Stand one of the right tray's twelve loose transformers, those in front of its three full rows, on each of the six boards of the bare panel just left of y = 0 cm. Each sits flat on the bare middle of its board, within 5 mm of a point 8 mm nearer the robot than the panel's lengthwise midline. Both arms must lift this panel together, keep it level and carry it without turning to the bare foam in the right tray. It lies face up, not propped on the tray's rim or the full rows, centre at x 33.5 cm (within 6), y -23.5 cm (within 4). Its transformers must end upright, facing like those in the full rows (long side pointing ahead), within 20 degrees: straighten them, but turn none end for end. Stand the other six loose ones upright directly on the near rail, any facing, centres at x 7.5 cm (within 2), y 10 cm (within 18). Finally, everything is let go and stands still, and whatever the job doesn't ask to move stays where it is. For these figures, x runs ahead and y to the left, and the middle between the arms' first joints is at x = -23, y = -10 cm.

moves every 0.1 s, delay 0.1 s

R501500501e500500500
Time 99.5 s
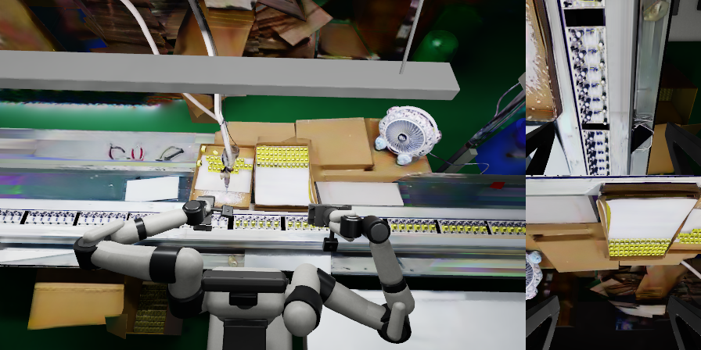C561 R556737348501582557400499503089e595734262 L450786358500600504496504400089e393700303

R502500503500501501500e500500501
R505498506500502502500e500501502
R508497509501503504500e501503504
R513495513502505506500e500504504
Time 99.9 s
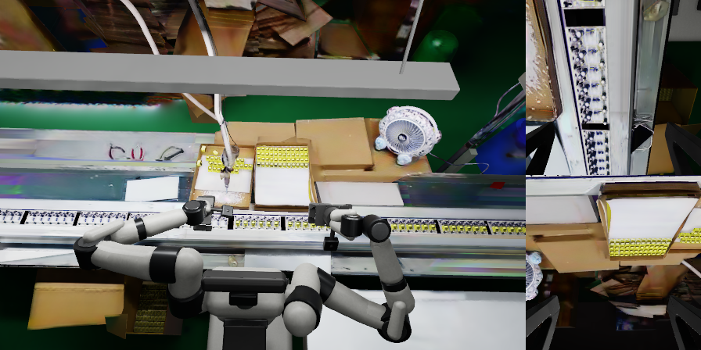C561 R557737350500582557400498504089e595735263 L450786358500600504496504400089e393700303

R516495516502506507500e501505505
R519496519502507508500e501505507
R520496521502508509500e501506509
R522496522502508509500e501506510
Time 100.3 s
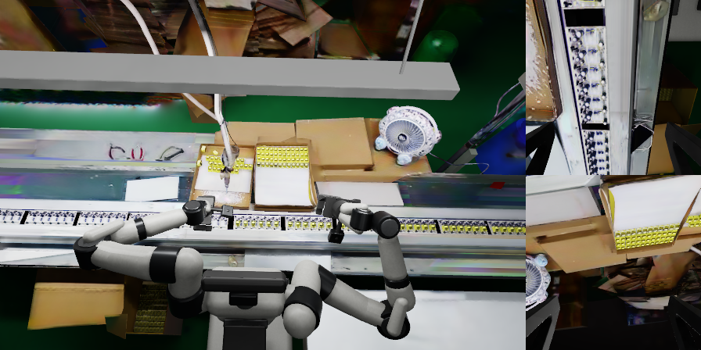C561 R564736356498581559401488512089e595737265 L450786358500600504496504400089e393700303

R523497524502508510500e501506512
R523499526502508511500e500507513
R523502527501508511500e500508514
R523503528501508511500e500508516
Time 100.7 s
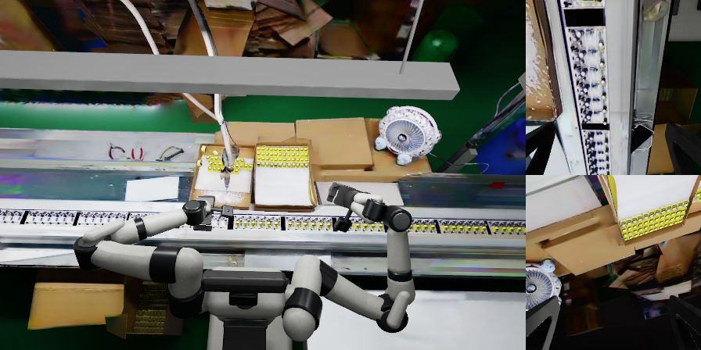C561 R573737366493579560406475522089e595740270 L450786358500600504496504400089e393700303

R521506530501508512500e499508518
R517509532501508512500e498508519
R513513532500507511500e498507521
R509515533499505510500e497505523
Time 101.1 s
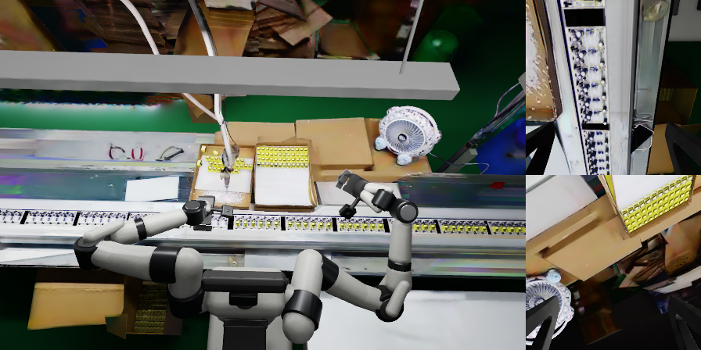C561 R581742378487578561414461532089e595743277 L450786358500600504496504400089e393700303

R504518534498504510500e497504526
R497519535497503509500e496503527
R490521535497502508500e494501528
R484522535497500507500e493500528
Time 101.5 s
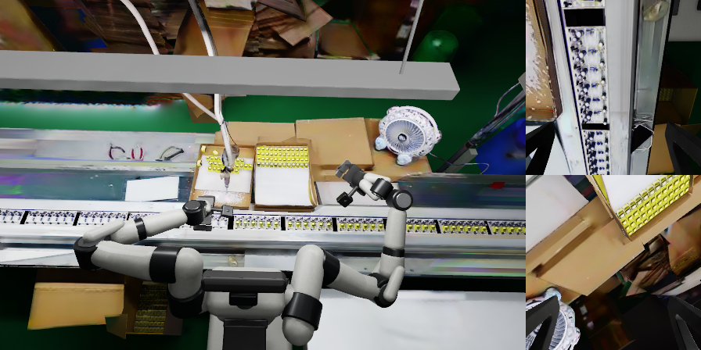C561 R582753391480579558421452538089e593745287 L450786358500600504496504400089e393700303

R478523533496499505500e492498529
R472522532496498503500e491496530
R467521530496496501500e490494530
R464522527496495499500e490492529
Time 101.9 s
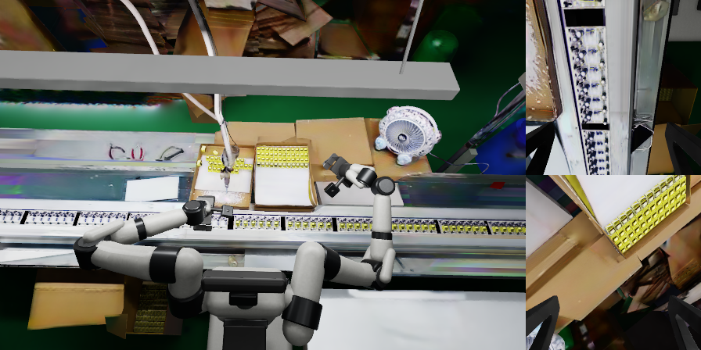C561 R572765404474582551423450540089e590744299 L450786358500600504496504400089e393700303

R460521523496494498500e489491528
R459519519497493496500e488489527
R460518516497492494500e488488526
R462518513498492493500e487486525
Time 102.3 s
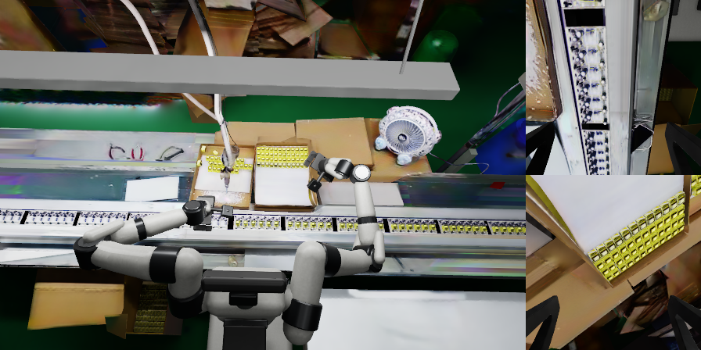C561 R555776412473587542417457535089e586741310 L450786358500600504496504400089e393700303

R464516511499491492500e487485523
R467516508499491491500e487485522
R471514505499491490500e487484520
R474512504500491489500e488484517
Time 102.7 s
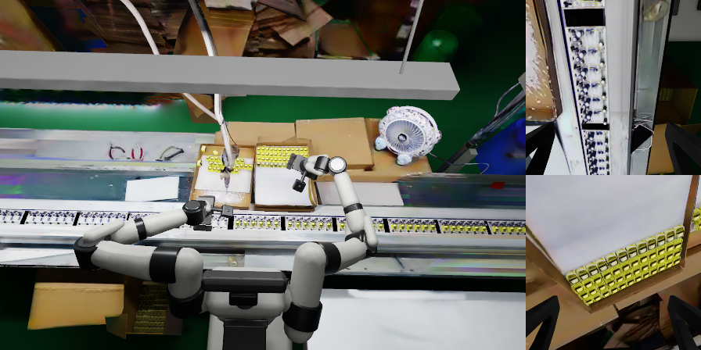C561 R541785415479591535408470524089e581735319 L450786358500600504496504400089e393700303

R480511503501492489500e488485515
R483509502501492490500e489485513
R488509501501493490500e490486511
R491507502502493490500e491487510
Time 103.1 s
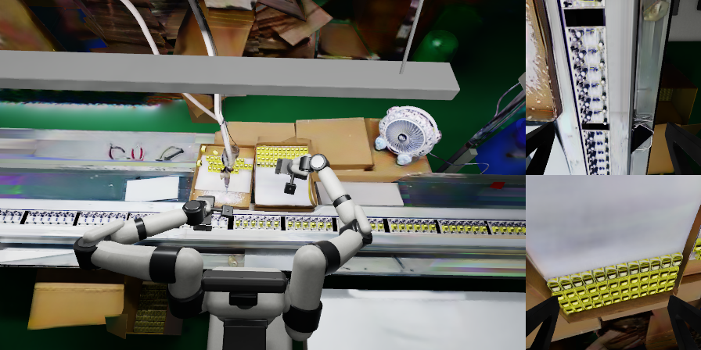C561 R532791415489594533402485512089e576730325 L450786358500600504496504400089e393700303

R493505502502494491500e492489508
R496504501502495493500e494490506
R498503501501496494500e495492505
R500503501501498496500e496494503
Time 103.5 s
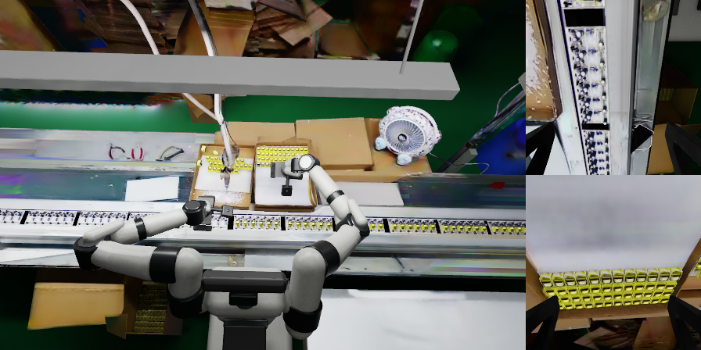C561 R529794414498594534400496503089e573726328 L450786358500600504496504400089e393700303

R501501501501499497500e498496502
Re499499501
R502500501
hold
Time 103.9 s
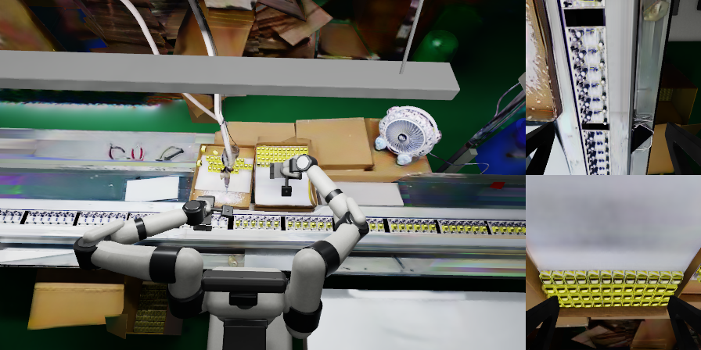C561 R529794415500594535400500501089e572725329 L450786358500600504496504400089e393700303

hold
hold
R497503504501501500460 L496500500500502500500
R493506507503502499460 L492500500500505500500
R481512513508503498460 L479499499500511501500
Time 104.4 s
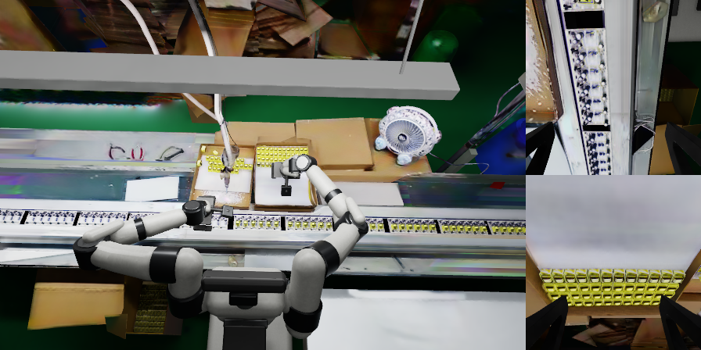C561 R528795416501593536400500502065e571726329 L450786358501600505493505400089e392699302

R473519518511504497474 L469499499499515501500
R461528521513505497490 L454499500499520502500e500470469
R454531526515506496500 L448499500500524502500e502472469
R463529528512505497500 L444495503501525503500
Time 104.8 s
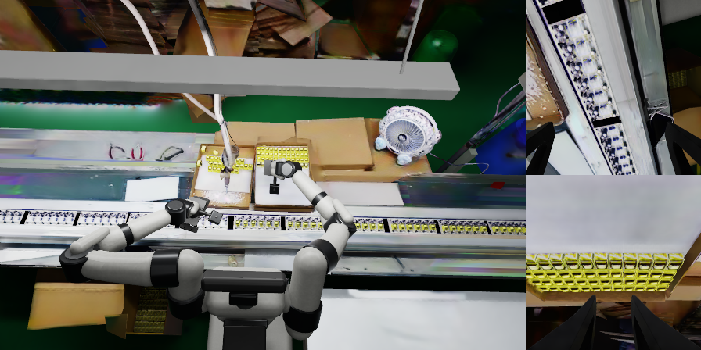C561 R519801426509584553401505510028e563733332 L438787356503600502466503406089e391691293

R470525528509503498500 L446494503501526502500
R484518529505501500500 L447498501500526502500
R493511529 L447501500500526502500
R497507519 L450507498500526501500
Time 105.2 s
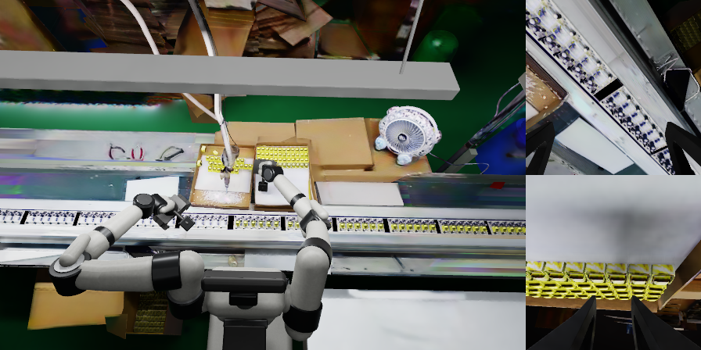C561 R511812438515578561401507515028e546739337 L417785358501600502432502427089e391686286

R493507508 L450511497499526501500
R492504503 L451514497498526501500
R497502501 L455515499499527500500
L458516498498527499500
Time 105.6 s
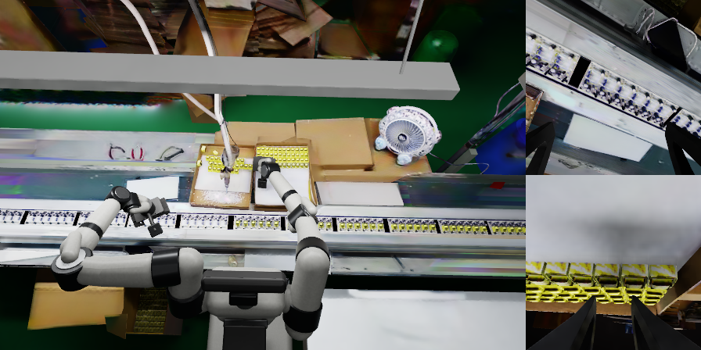C561 R510814442514578561401507514028e537737340 L396788358499600502409500458089e390689290

Re497494502 L457517497498526500500
Re497493502 L464515497498522500500
L472514495498518500500
R497498501 L482510497498512499500
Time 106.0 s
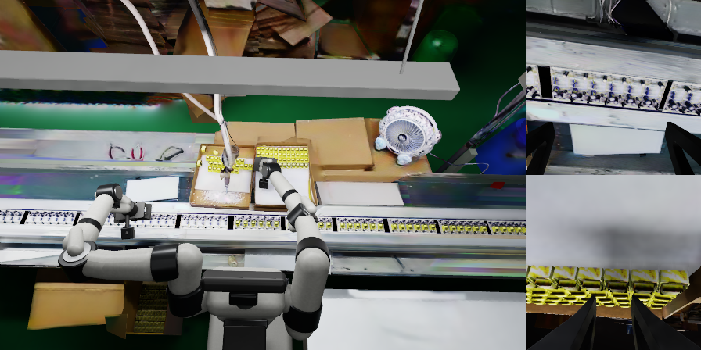C561 R512815441515578561401508515028e536736340 L379793358499600501400499492089e389696295

R498499500 L489507498499507499500
L496503501500503500500
hold
hold
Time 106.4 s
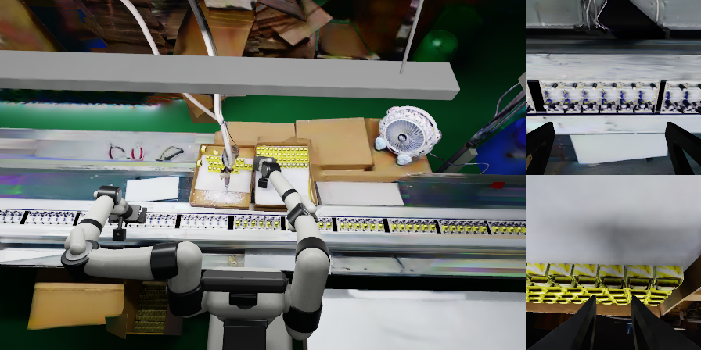C561 R511814442515578561401506515028e536735340 L375795357499600500400499502089e389698296

hold
hold
hold
hold
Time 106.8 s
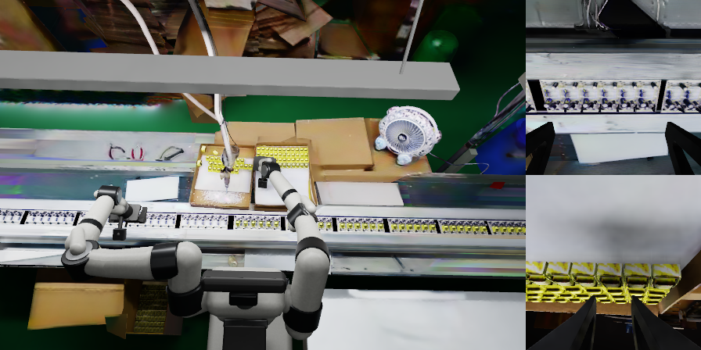C561 R510814442514578561401506515028e536735340 L375795358499600500400499502089e389698296

R498501500500503499500
R497501500500506499500
R496504500500506500500
R497505500501504500500
R500509498
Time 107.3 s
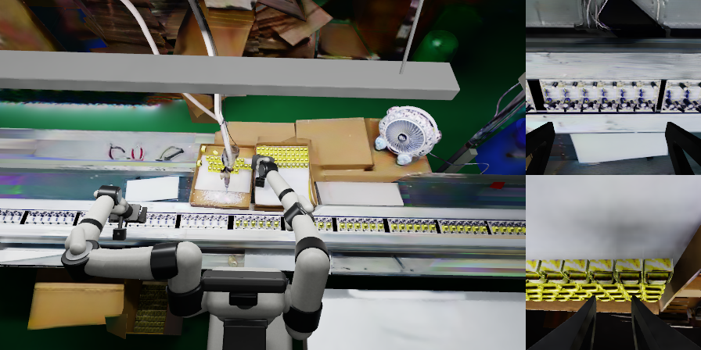C561 R509814443517577561402506521028e533735341 L375795358499600500400499502089e389698297

R501511498e490499501
R501507499e492498501
R497502499
R498501498
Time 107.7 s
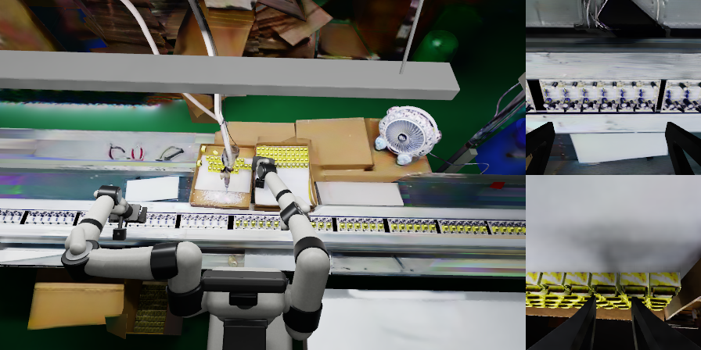C561 R510816443519577561403507523028e530735341 L375795358499600500400499502089e389698297

R499502499
R501502499
R501502499
R500502498
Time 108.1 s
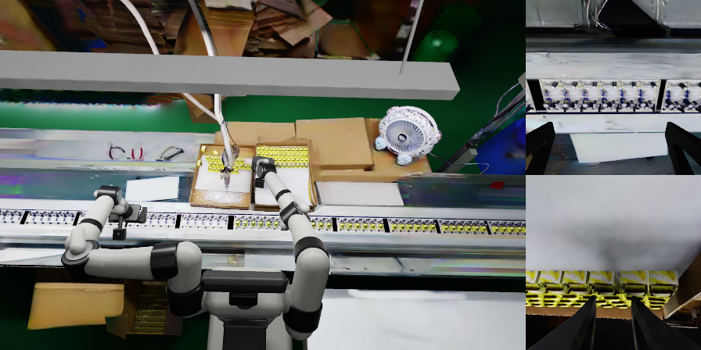C561 R510816443519577561403507523028e530735341 L375795358499600500400499502089e389698297

R500501499
R500502499
R501501499
hold
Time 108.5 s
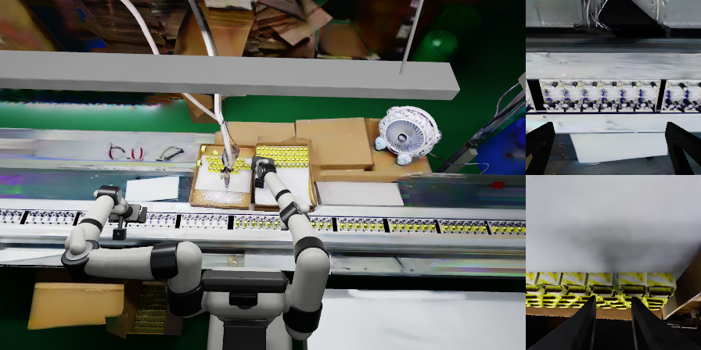C561 R509816443519577561403507522028e530735341 L375795358499600500400499502089e389698297

hold
hold
hold
R501502498
R501504495
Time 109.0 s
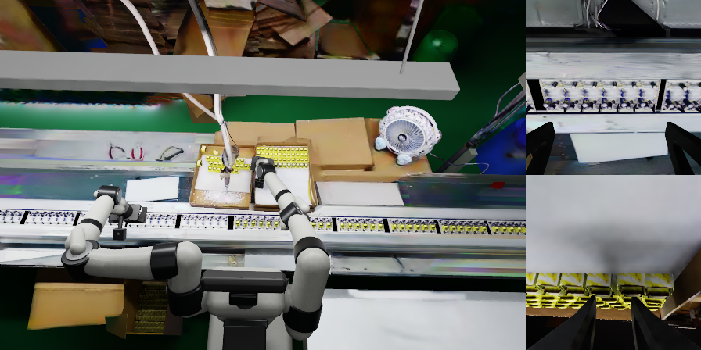C561 R509816442519577561403507522028e530735341 L375795358499600500400499502089e389698297

R501504492
R502503490498500500500
R503503489497500501500
R503503489496500500500
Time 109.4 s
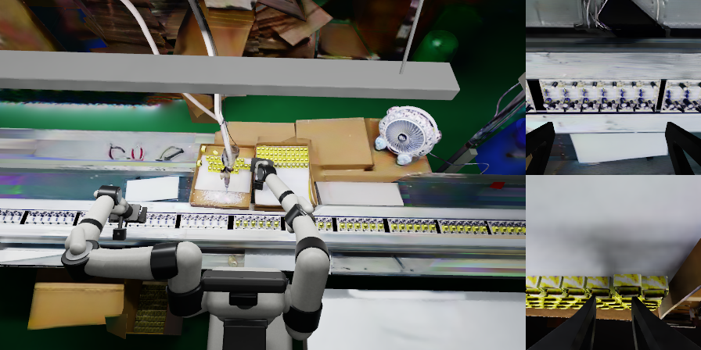C561 R508816440518577561403506522028e535736340 L375795358499600500400499502089e389698297

R504503489496500499500
R502502490
R504497493
R503490496
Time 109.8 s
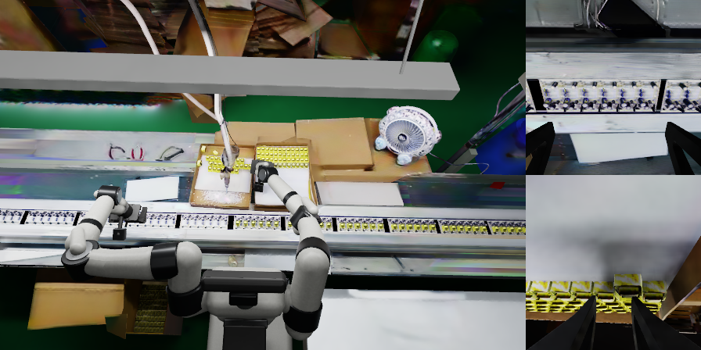C561 R509816437518579558403506522028e540737339 L375795358499600500400499502089e389698297

R503489499
R501489501
R499492502500497501500
R496496501499494501500
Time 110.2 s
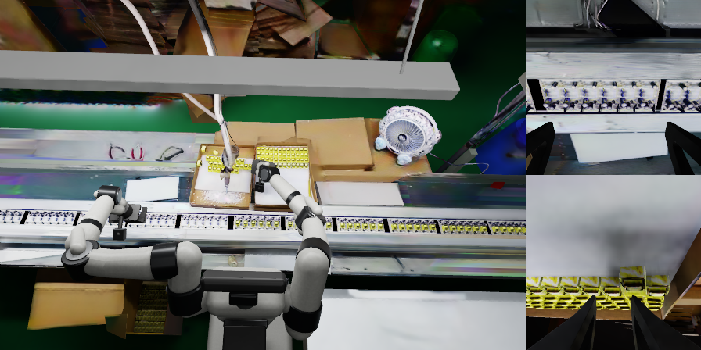C561 R509814435518580557403506522028e543736338 L375795358499600500400499502089e389698297

R494497500499490502500
R493497501500488503500
R494497501500487503500
R495497501500487503500
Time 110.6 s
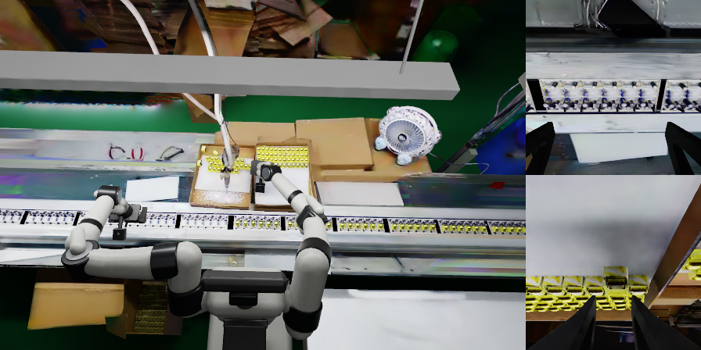C561 R505814435506582557400501508028e544735338 L375795358499600500400499502089e389698297

R498499501500491501500
R501502501501495500500
hold
R498499501
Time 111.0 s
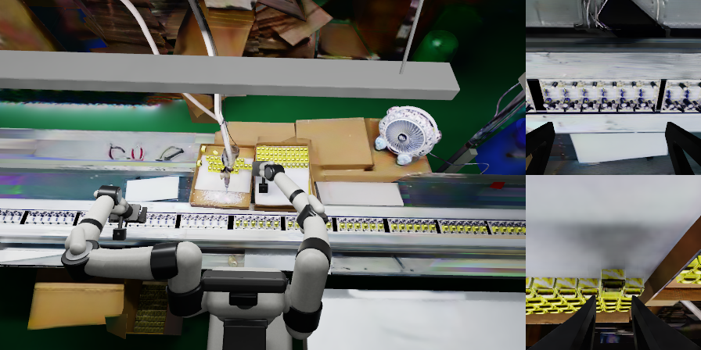C561 R505815435498582557400499498028e544734339 L375795358499600500400499502089e389698297

R498498501
R499498501
R499499501
R498498501
R500499501
R500499501
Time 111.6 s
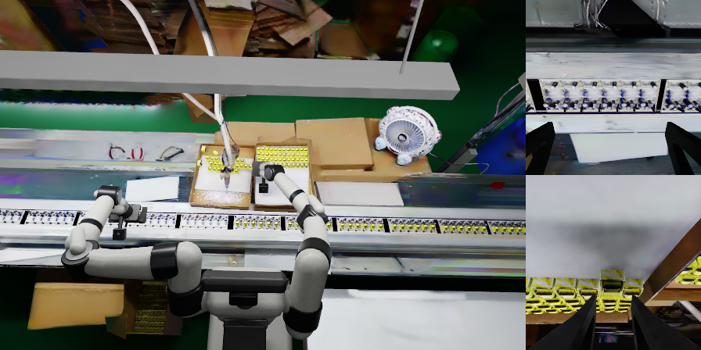C561 R505815435498582558400499497028e544734339 L375795358499600500400499502089e389698297

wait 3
R501501503500501500508
R501502505501503500508
R498503505502502500506
R496504504
R497509500
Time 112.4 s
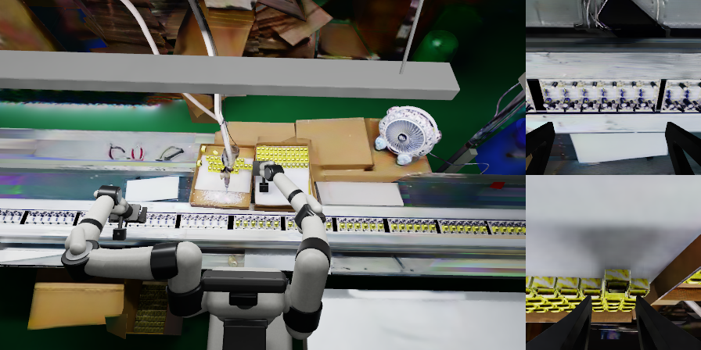C561 R506816436500580559400501499036e542734339 L375795358499600500400499502089e389698297

R498508500501501501500
R497504500
R497501500
R497499500
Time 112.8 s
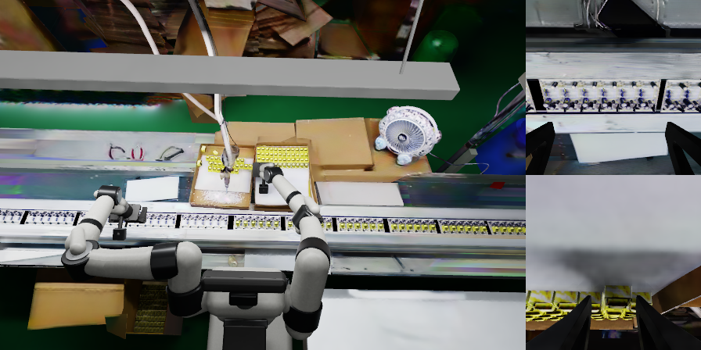C561 R506819436500580560400501499036e540736339 L375795358499600500400499502089e389698297

R497498501
R498499501
R498499500
R498499500
hold
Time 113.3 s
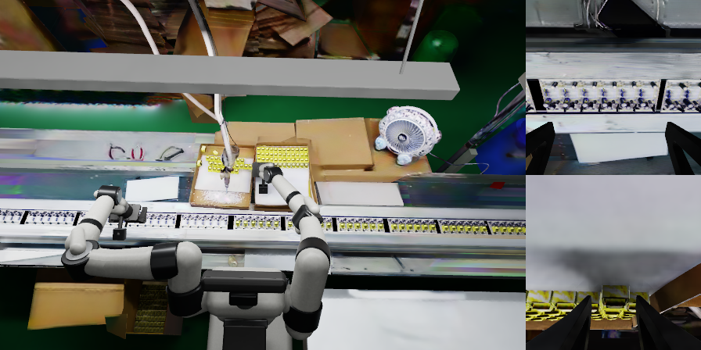C561 R506819436500580560400501499036e540736339 L375795358499600500400499502089e389698297

hold
R500500500499500500474
R500500500499500500474
R499500500500500500485
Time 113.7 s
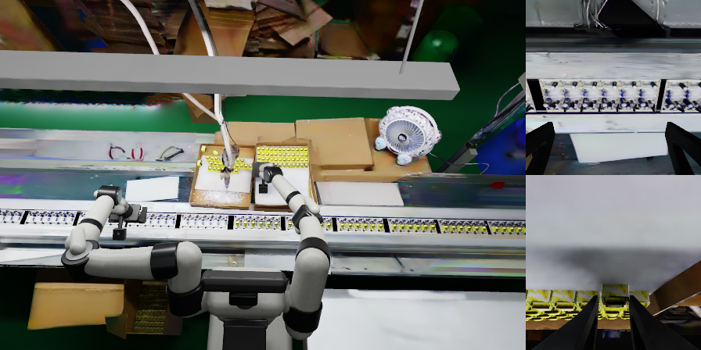C561 R505818437500580560400500500021e540736339 L375795358499600500400499502089e389698297

R500501499500500500493
R501500500500500500493
R500500500500500500493
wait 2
R501495498
R500489497
R501484488
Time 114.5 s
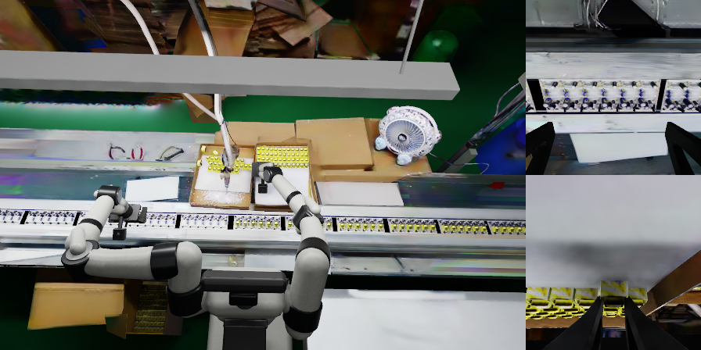C561 R505817436500580560400500500018e543736338 L375795358499600500400499502089e389698297

R501479481
R501481464
R506486453500502499490
R502493440499504499490
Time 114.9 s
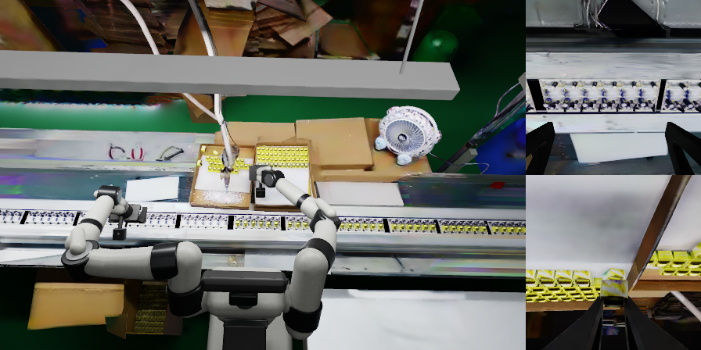C561 R502809425498580561400499498017e556735334 L375795358499600500400499502089e389698297

R499497436499505499490
R486501433499504500490
R479501437499504500490
R464503447
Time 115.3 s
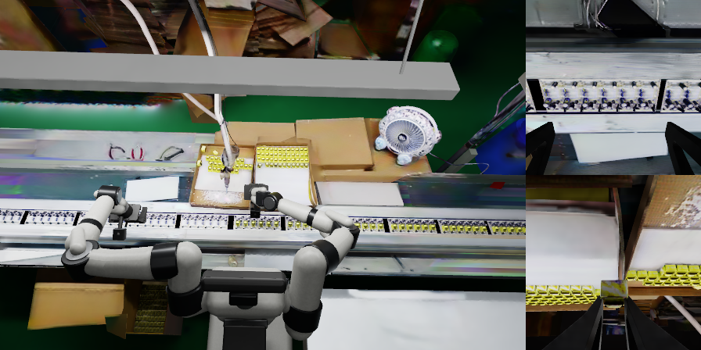C561 R497807399502580560400499504017e568735326 L375795358499600500400499502089e389698297

R452504457
R443506461
R438506458
R443508461
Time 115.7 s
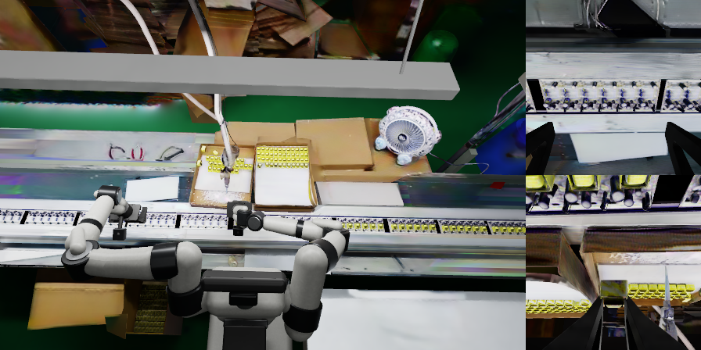C561 R478809381503580560400500505017e562744325 L375795358499600500400499502089e389698297

R449511465
R464515477
R475519486
R490517496
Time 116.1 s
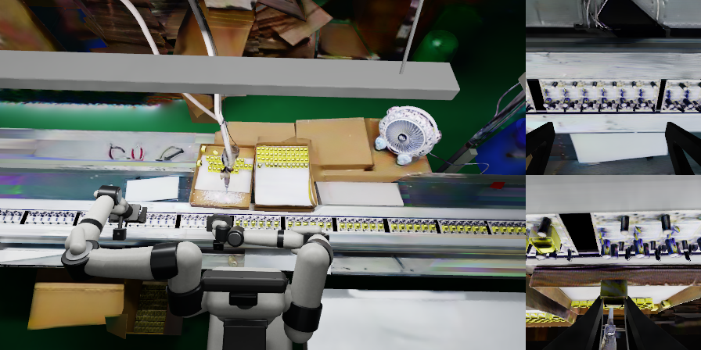C561 R460815369502580559400499505017e549753325 L375795358499600500400499502089e389698297

R497515498
R497507499
R497502499
R497499500
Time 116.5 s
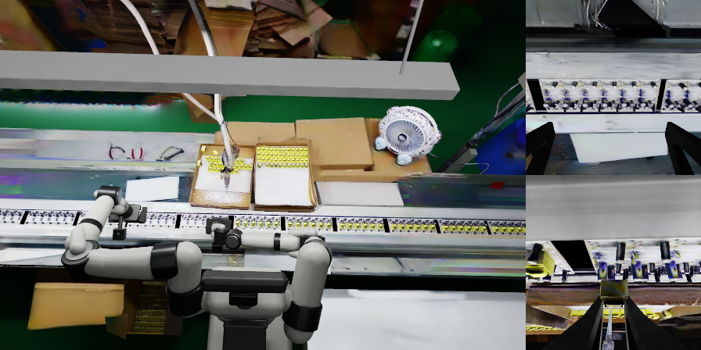C561 R460820369503581559400500506017e546756323 L375795358499600500400499502089e389698297

R498499500
hold
hold
hold
hold
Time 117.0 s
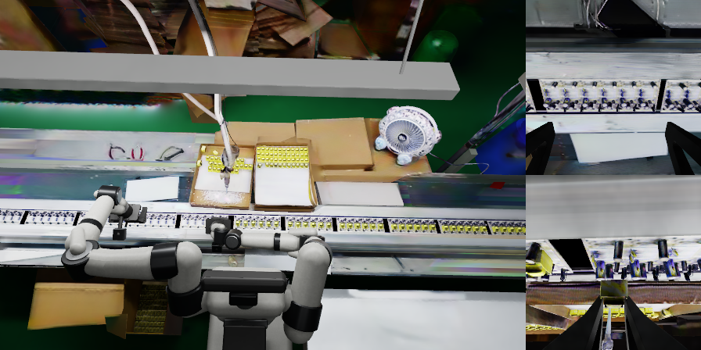C561 R460820369503580559400500505017e546756323 L375795358499600500400499502089e389698297

R501505501
R503510503
R503509502
R501503501
R500500501
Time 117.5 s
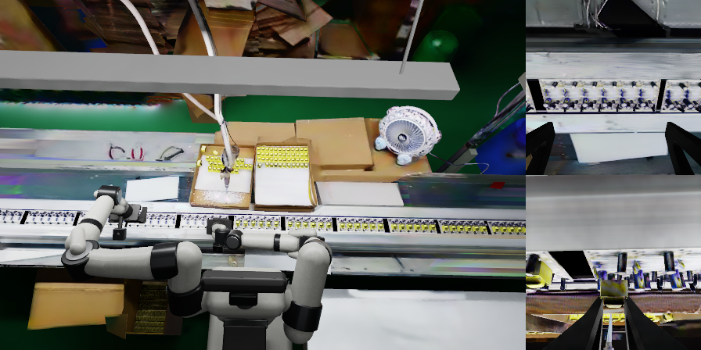C561 R460823369503580559400500505017e546757323 L375795358499600500400499502089e389698297

R500501501
R500503501
R500504501
R500505501
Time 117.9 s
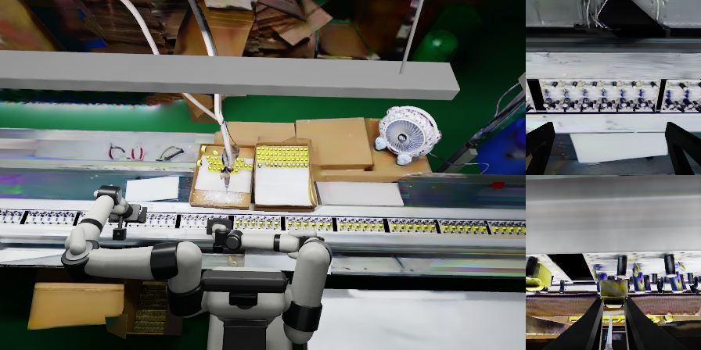C561 R460824369503580559400500505017e546757323 L375795358499600500400499502089e389698297

R500506501
R500507501
R500508500
R500504500
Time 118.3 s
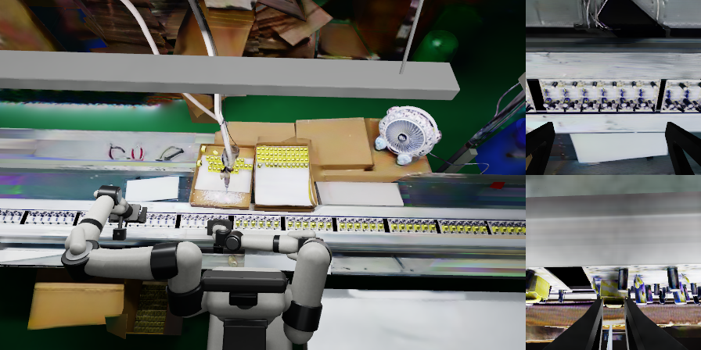C561 R460826370503580559400500505017e545758322 L375795358499600500400499502089e389698297

hold
hold
hold
R499499501500500500514
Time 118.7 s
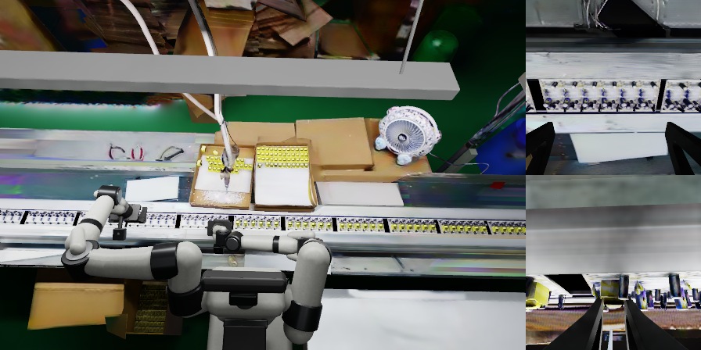C561 R460827369503580559400500505017e545758322 L375795358499600500400499502089e389698297

R500499501500500500512
R500499501500500500510
hold
hold
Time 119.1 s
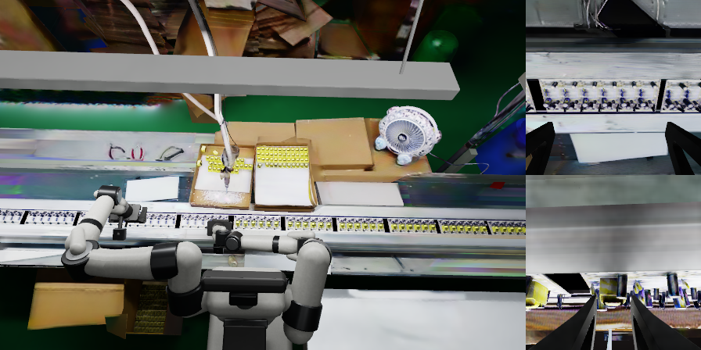C561 R460827369503580559400499505028e545758322 L375795358499600500400499502089e389698297

hold
R501495500
R501490500
R502479503
R508475505
R527474519
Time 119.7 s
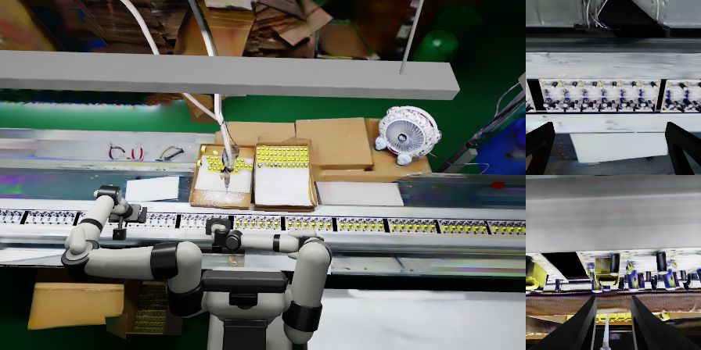C561 R459821369501580560400498505028e547756323 L375795358499600500400499502089e389698297

R544476530
R559480539
R562482539
R563487540
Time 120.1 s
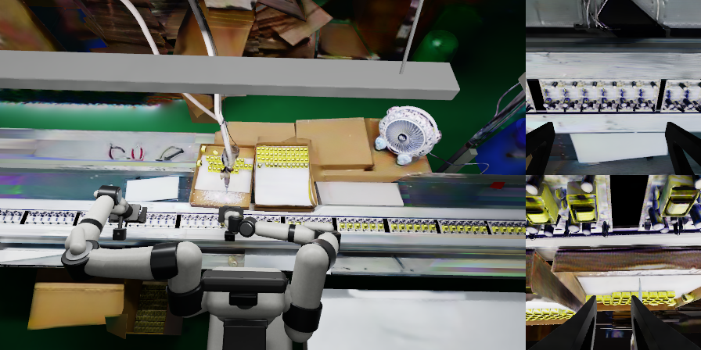C561 R475812381501580559400498505028e559746325 L375795358499600500400499502089e389698297

R564492542
R558497548501502497500
R551499554501503496500
R542500559501505496500
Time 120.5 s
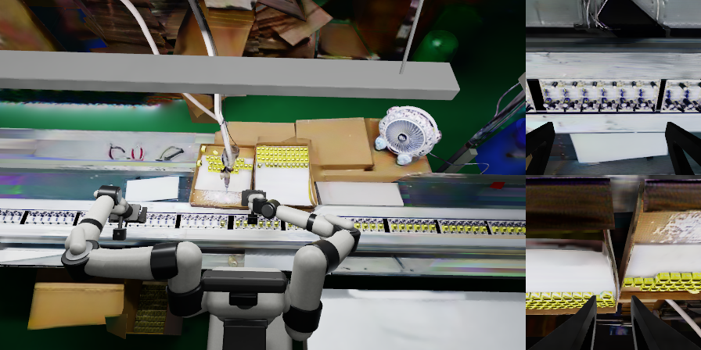C561 R499808399504580560400500506028e569736325 L375795358499600500400499502089e389698297

R534500561501505497500
R525500560501504497500
R522500558501503497500
R514502551
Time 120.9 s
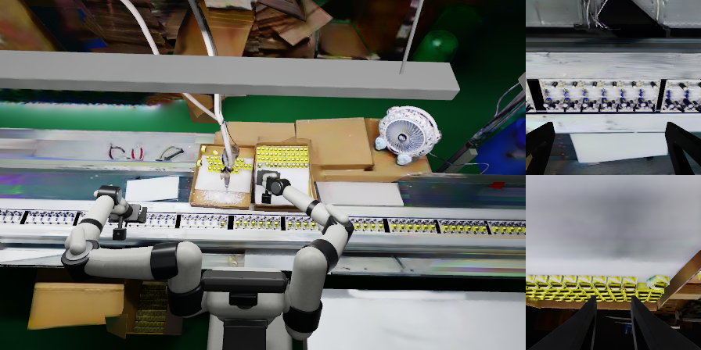C561 R515810424513579561401506514028e562734331 L375795358499600500400499502089e389698297

R507505544500501499500
R499510530
R493511520
R491511510500498501500
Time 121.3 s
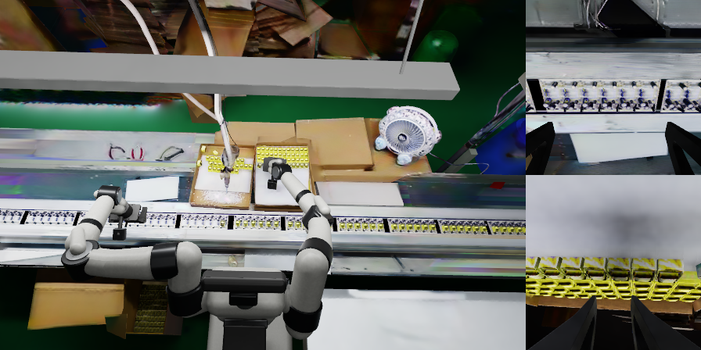C561 R522813440517578561402508517028e547734338 L375795358499600500400499502089e389698297

R492510503
R495508501501499501500
R498508499502500500500
R500507498
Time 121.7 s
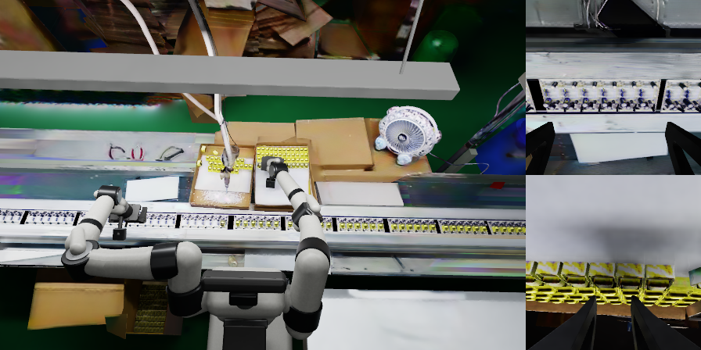C561 R519815443515577562401507515028e540734340 L375795358499600500400499502089e389698297

R501504499
hold
hold
hold
